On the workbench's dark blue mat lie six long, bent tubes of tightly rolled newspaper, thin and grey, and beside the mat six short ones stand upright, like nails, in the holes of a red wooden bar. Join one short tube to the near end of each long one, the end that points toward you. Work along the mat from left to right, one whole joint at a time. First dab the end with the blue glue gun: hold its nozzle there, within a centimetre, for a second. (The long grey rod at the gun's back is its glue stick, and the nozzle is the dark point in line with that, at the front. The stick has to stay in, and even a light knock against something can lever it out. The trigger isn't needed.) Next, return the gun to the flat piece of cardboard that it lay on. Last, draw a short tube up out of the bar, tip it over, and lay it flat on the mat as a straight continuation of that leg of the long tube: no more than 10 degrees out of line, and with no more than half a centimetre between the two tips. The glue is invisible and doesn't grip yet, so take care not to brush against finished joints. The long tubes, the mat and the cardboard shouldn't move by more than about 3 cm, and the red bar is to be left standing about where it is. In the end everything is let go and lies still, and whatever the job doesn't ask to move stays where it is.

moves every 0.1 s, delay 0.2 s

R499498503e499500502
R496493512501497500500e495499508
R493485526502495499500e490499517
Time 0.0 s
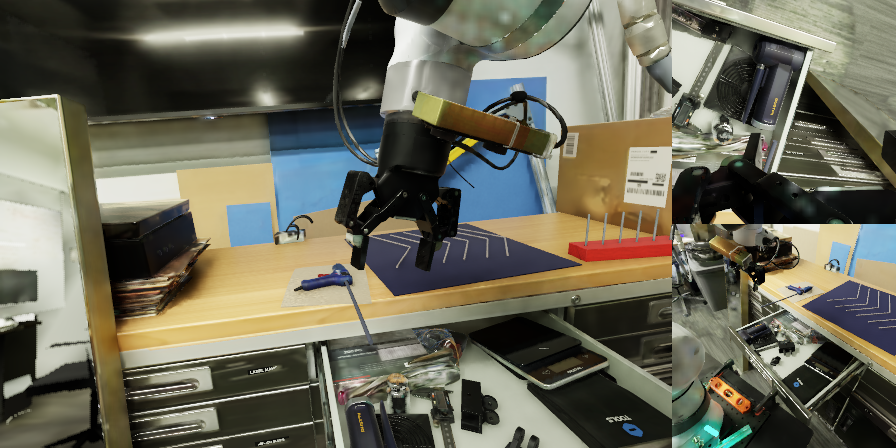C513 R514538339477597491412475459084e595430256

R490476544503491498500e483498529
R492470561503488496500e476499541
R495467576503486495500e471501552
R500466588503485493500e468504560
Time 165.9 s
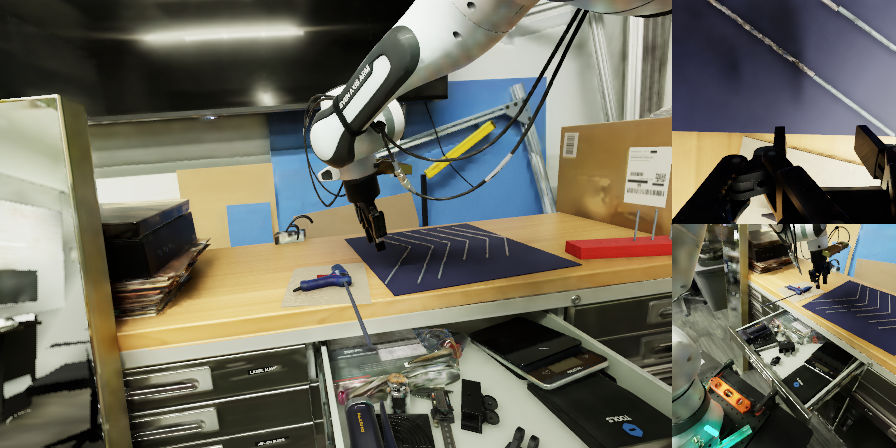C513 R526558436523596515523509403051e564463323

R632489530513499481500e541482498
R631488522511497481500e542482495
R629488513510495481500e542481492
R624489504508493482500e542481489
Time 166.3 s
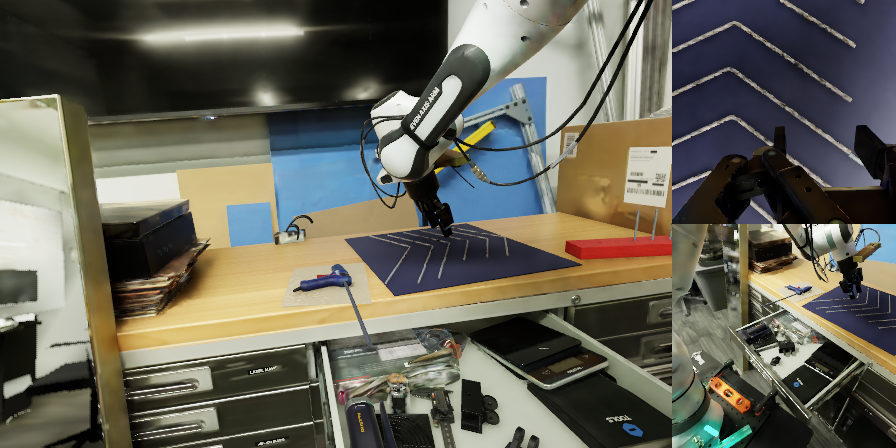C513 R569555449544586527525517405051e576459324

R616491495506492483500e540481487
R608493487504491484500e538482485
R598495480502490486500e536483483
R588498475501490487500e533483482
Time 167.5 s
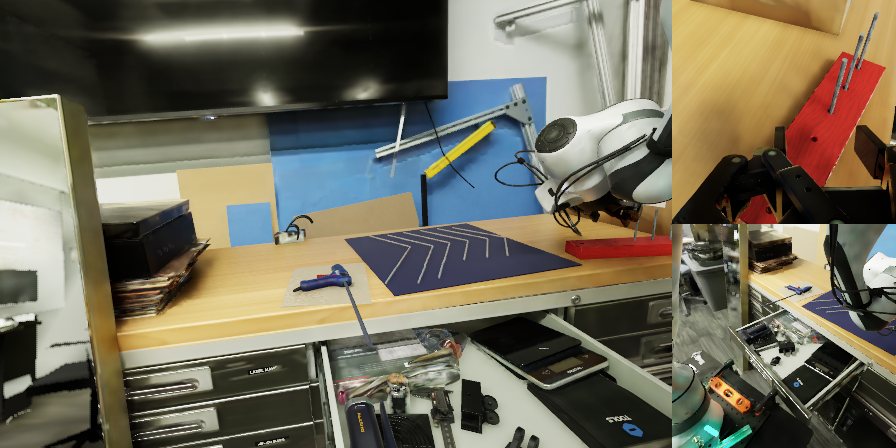C513 R660553433570557543552501415051e605448314

R503500496500497501500e504497495
R498499501501497502500
R497498503502498502500
R497498504
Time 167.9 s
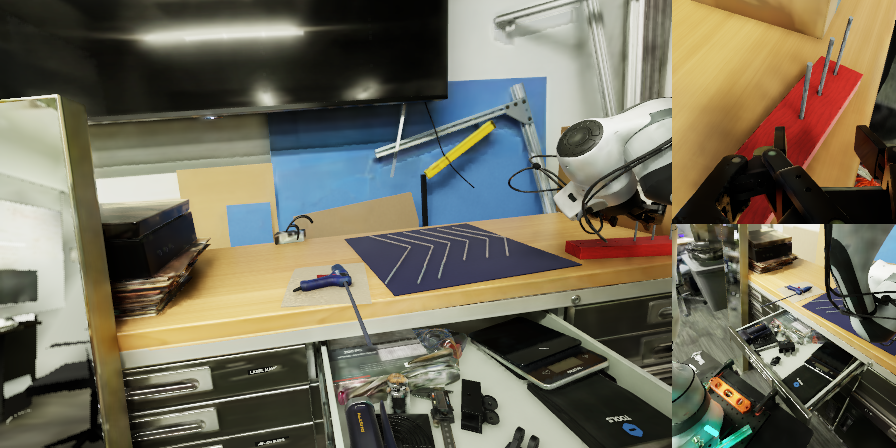C513 R664554429570557543554498416051e607447312

R498498504
R498498504
R499499503
R500499503
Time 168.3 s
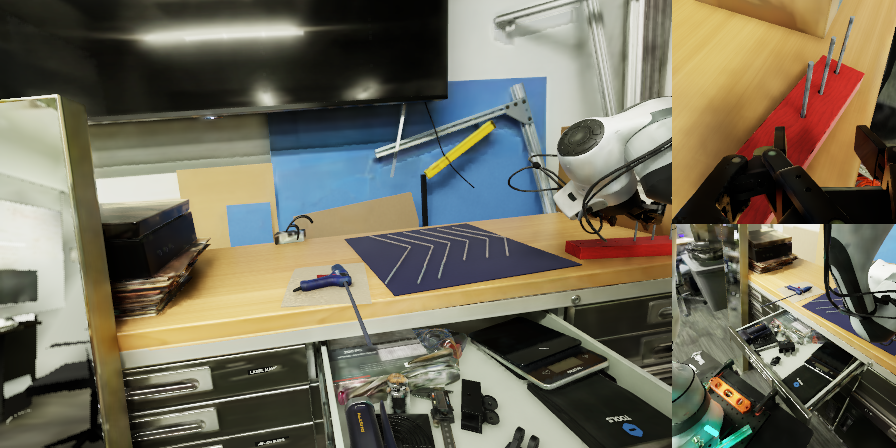C513 R663554429569557544554499416051e607447312

R500500502
hold
hold
hold
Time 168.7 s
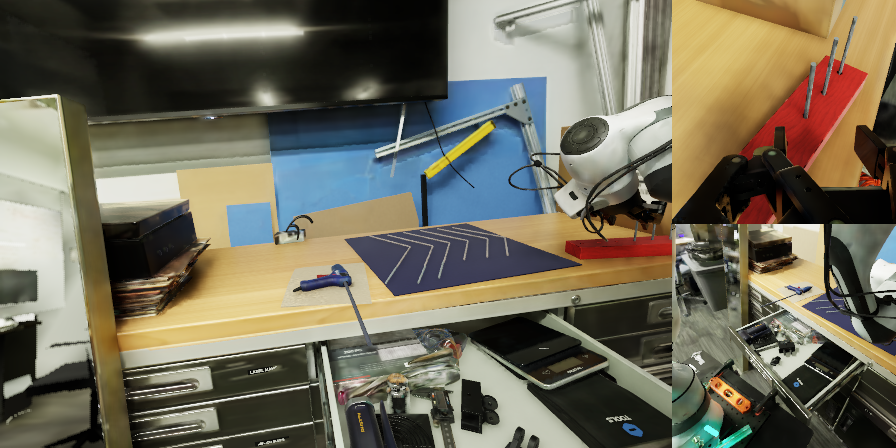C513 R663554430568558545555500417051e607447311

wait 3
R509507507500500499477
R516512511500500499477
R517513513500500500480
R518517515499500500490
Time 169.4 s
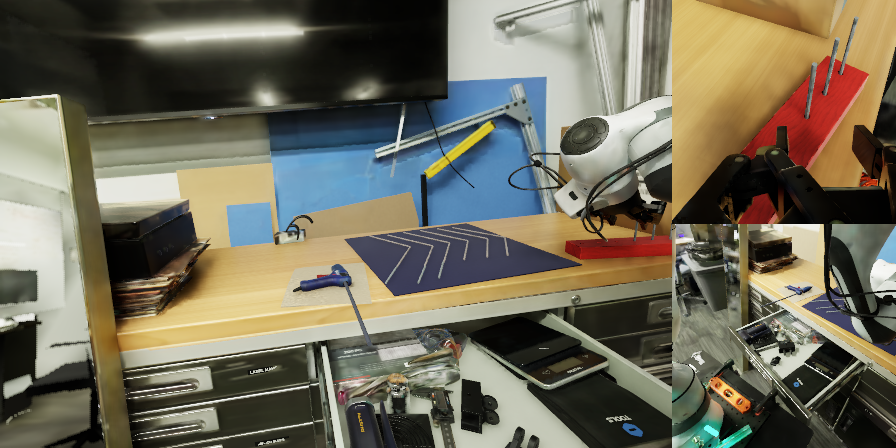C513 R664554430568557546555500417043e608447312

R517517516
R515517517
R513515516
R512513514
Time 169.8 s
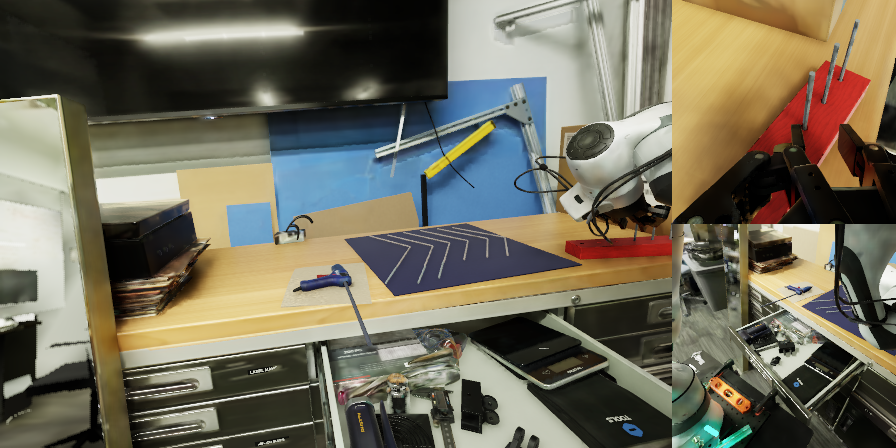C513 R668556432569557545555501416028e610449314

R509511512
R509509511
R509509511
R510509511
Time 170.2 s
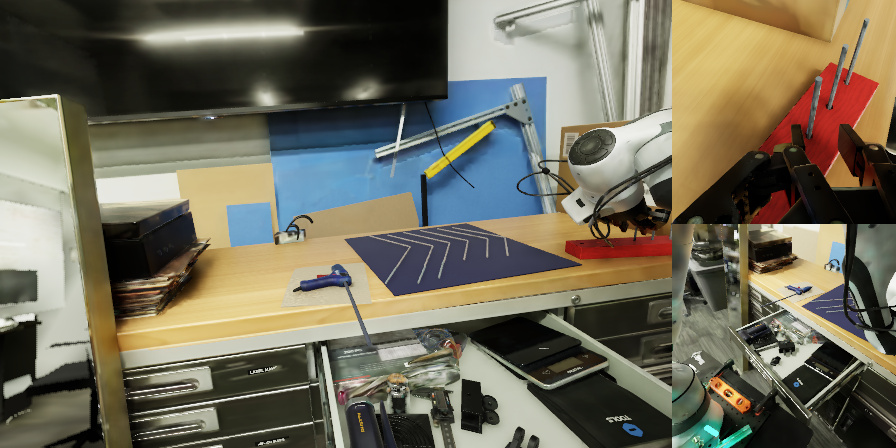C513 R671559434568557545554501416028e611452317

R510509510
R508508509
R506507508
R504506507
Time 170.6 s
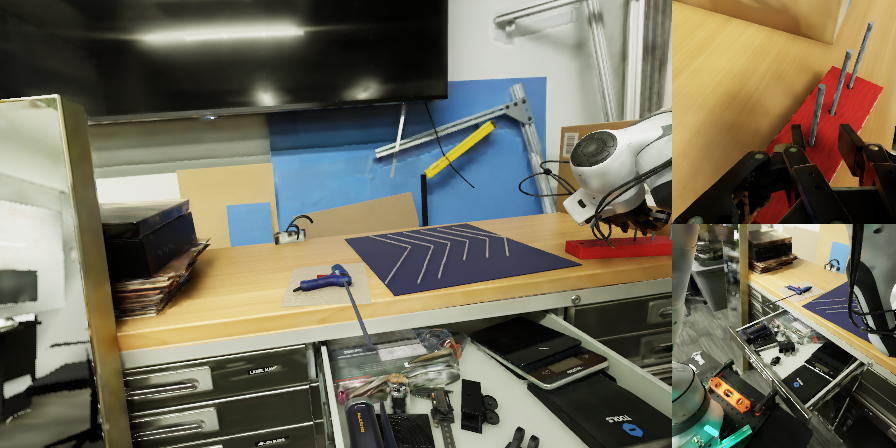C513 R673560436569557545554501416028e612453318

R503506506
R502506505
R502506505
R502505504
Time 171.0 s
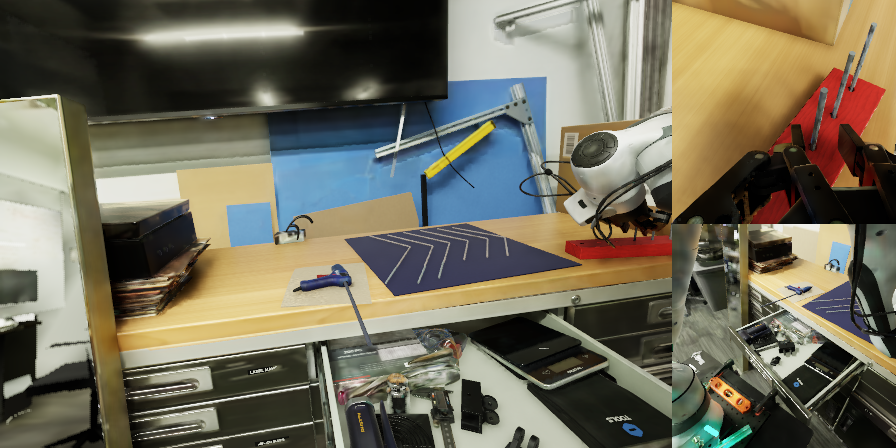C513 R673560436568557545554501416028e613454319

R501504503
R500502502
hold
hold
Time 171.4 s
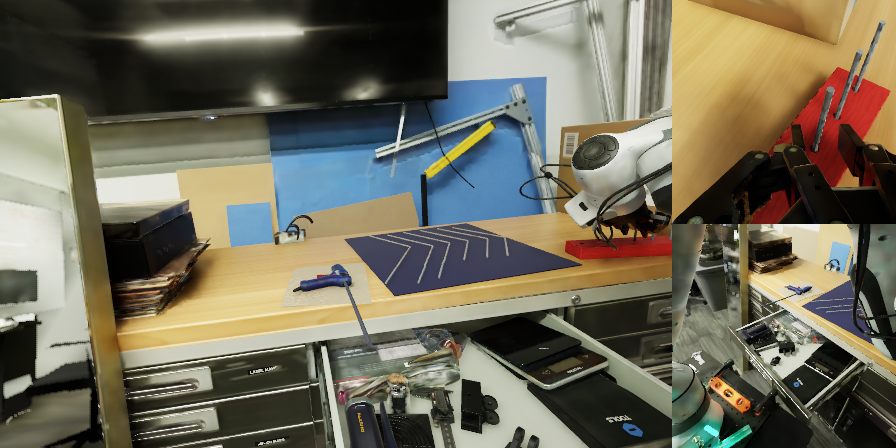C513 R674562437568558545556500417028e613455319

hold
hold
hold
hold
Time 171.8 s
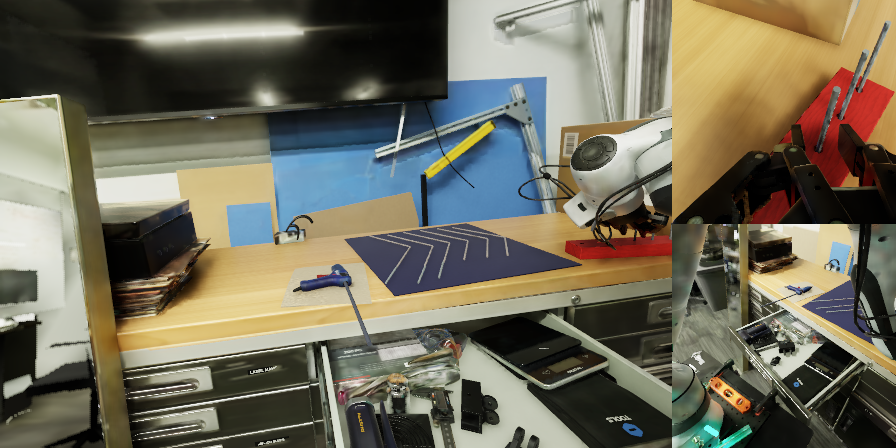C513 R674561438568557546556499417028e613456320

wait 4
R500499499500501501472
R500499499500500500472
R500499499500500500475
R500499499500500500485
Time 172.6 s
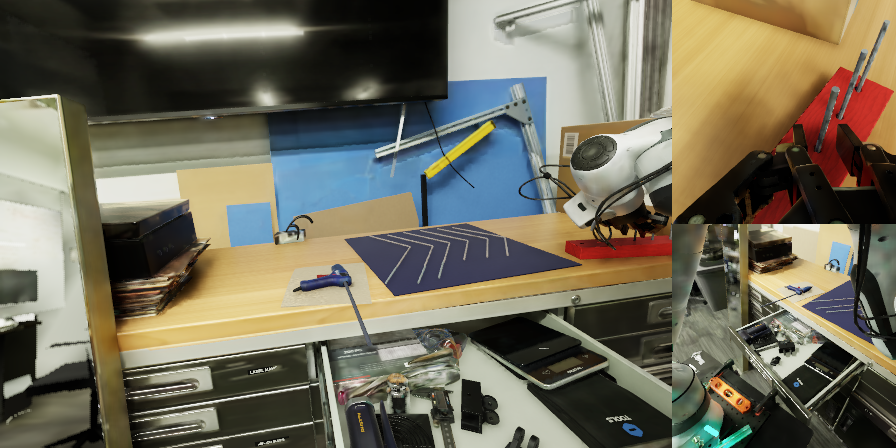C513 R674561438568558545555500417020e613456320

R500499499500500500494
hold
hold
hold
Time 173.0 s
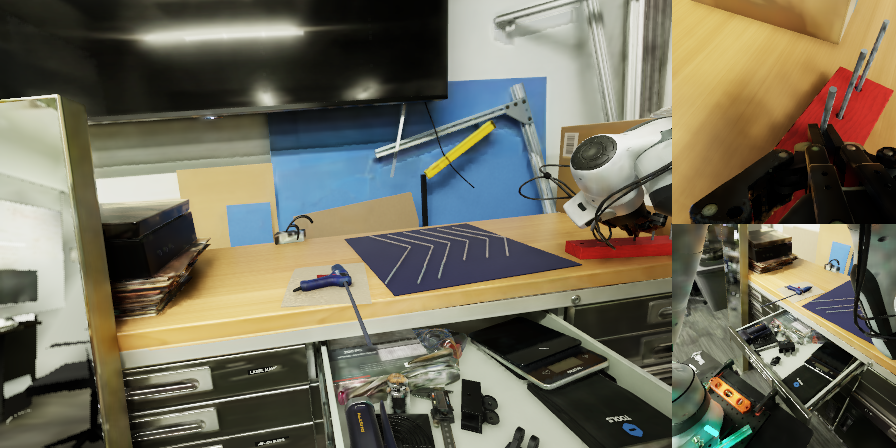C513 R674561438568558545555500417003e613456320

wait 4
R499496496
R498492494
R498488494
R498486494
R499485494
R499486495
R499486495
